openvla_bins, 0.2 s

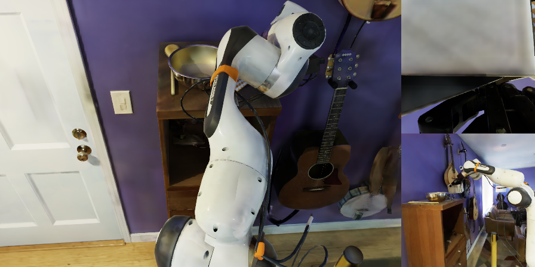R 172 -251 965, -10 -17 98, -94 35 -4, 3. Camera 1212, 1 -73 -69

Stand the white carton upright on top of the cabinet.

125 121 143 129 127 128 0
